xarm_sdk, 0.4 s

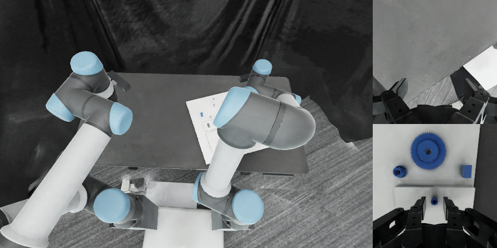R 541 -344 56, 1 0 -100, 28 -96 0, 28. L 332 252 310, 1 1 -100, -65 -76 -1, 85. Camera -92 -42 1046, 46 2 -89, 1 -100 -2
right.set_servo_cartesian([541.3, -344.0, 55.6, -179.9, -0.3, 16.1])
right.set_gripper_position(284)
left.set_servo_cartesian([331.7, 252.4, 309.8, -179.4, -0.2, -40.5])
left.set_gripper_position(849)

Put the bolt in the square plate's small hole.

right.set_servo_cartesian([540.4, -344.3, 43.9, -179.9, -0.2, 16.1])
right.set_gripper_position(286)
